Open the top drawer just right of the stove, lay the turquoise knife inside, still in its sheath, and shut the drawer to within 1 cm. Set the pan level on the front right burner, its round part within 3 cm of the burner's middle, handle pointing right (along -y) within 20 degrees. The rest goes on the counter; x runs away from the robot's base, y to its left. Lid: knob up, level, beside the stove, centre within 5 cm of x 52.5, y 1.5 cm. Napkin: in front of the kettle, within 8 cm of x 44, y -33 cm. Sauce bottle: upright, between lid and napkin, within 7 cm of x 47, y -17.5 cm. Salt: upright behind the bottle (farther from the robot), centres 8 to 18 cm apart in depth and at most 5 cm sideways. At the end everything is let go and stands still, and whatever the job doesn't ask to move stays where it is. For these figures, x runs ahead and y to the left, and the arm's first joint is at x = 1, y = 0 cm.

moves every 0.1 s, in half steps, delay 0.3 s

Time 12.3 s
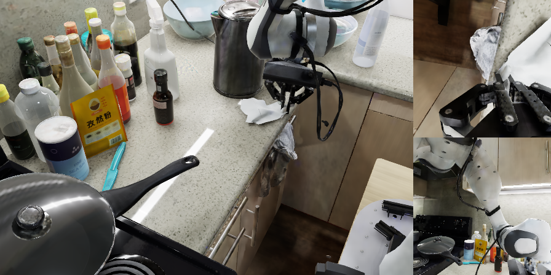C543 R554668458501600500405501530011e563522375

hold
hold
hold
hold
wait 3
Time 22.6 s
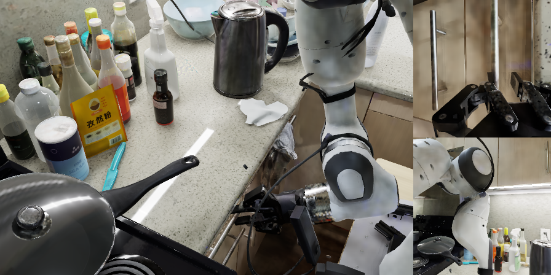C543 R514688385410541512462410522033e554544390

R496518499
R496518499
R496516499
R498514498
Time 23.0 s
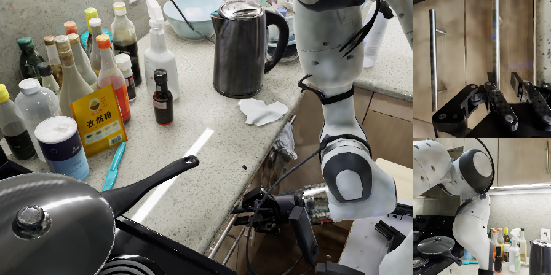C543 R514689385409541512462410521033e554545391

R500508500500500500468
R500502502500502500468
R500496502500502500470
R500494504500502500479
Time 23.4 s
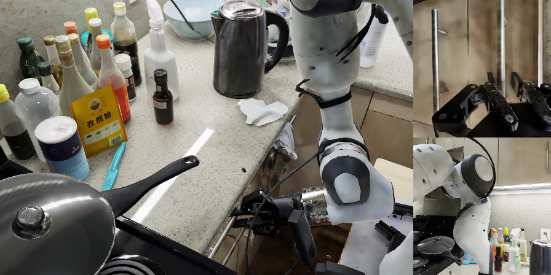C543 R514692384409540511463410521030e553547392

R504496503500502498488
R504496503500502498488
R504496503500502498488
R504496503
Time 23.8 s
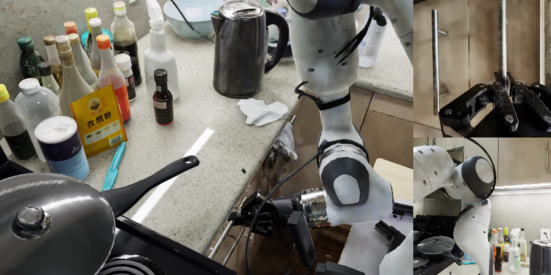C543 R513692384409540511463409521013e553548392

R504496503
R504496501
R504496501
R504496501
R504496501
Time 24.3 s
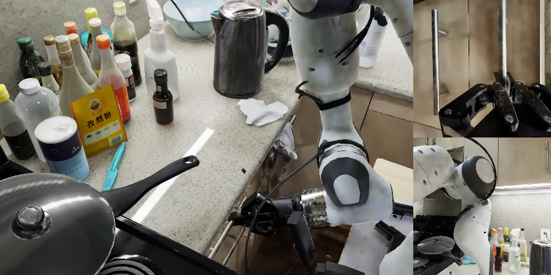C543 R513692384409540512463409521013e553548392

R504496501
R504496501
R504496501
R504496501
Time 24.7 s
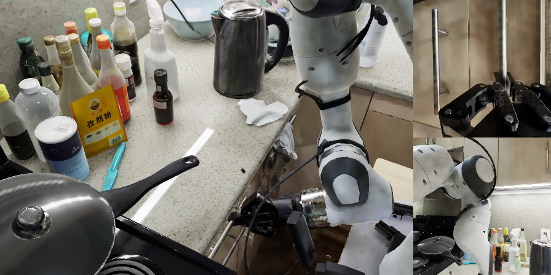C543 R513692384409540512463410521013e553548392

R504496501
R504496501
R514496496493498489490
R525498489483498476490
R536498483475496465490
R544498478470496457490
R549498476468494456490
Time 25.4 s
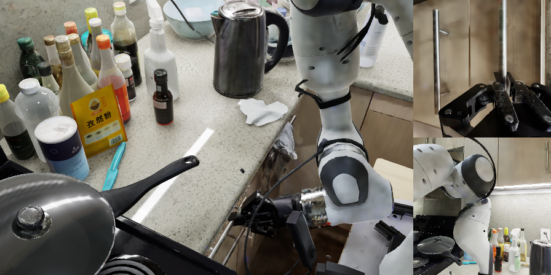C543 R514692384411543511460411522013e554544390

R551498473466494456490
R561498468465492458490
R568498463465492460490
R579498456466490468490
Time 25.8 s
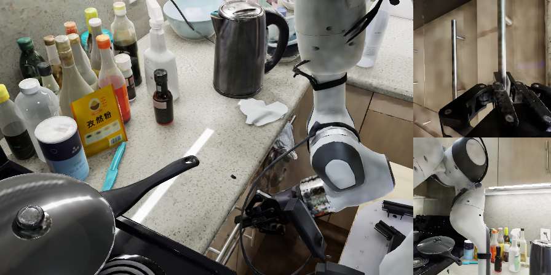C543 R519692381422562501442426533013e555534383

R583498455469490476490
R581498456472490483490
R560498466480494488490
R553498471483494492490
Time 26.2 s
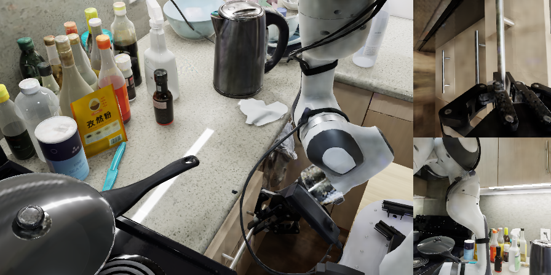C543 R528692376434574487429443540013e558528378

R545498476485494494490
R542498479485494496490
R538498479487494496490
R534498482489496495490
